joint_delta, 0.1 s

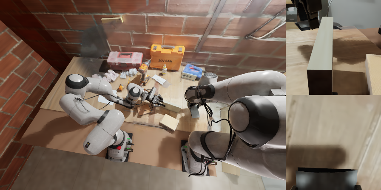R joints -5 -11 6 -164 -2 144 -13, 314 -286 72, -15 -4 -99, 26 -97 0, 63. L joints -117 -74 118 -148 -3 160 117, 326 -48 51, -25 -91 -33, -96 27 0, 20. Camera -99 20 929, 49 13 -86, 14 -99 -7

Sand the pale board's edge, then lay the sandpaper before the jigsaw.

R560340502498523360396459 L495501506502501499500480
